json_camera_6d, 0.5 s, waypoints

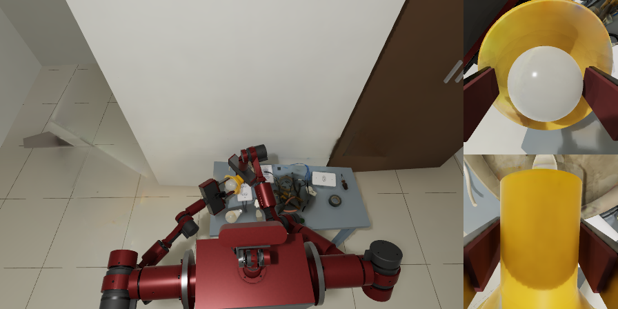R 52 121 1453, 0 40 92, 67 68 -29, 52. L -13 157 1404, 74 -44 51, 31 90 31, 70. Camera 1382, -3 -56 -83
{"right": {"position": [0.052, 0.121, 1.453], "rotation": [0.739, -0.616, 0.272, 0.674, 0.678, -0.293], "gripper": 0.052}, "left": {"position": [-0.013, 0.157, 1.404], "rotation": [0.590, 0.072, -0.804, 0.315, 0.896, 0.312], "gripper": 0.070}}

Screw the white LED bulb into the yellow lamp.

{"right": {"position": [0.006, 0.124, 1.455], "rotation": [0.431, -0.804, 0.410, 0.877, 0.480, 0.020], "gripper": 0.010}, "left": {"position": [-0.045, 0.242, 1.374], "rotation": [0.467, -0.312, -0.827, 0.509, 0.860, -0.037], "gripper": 0.069}}
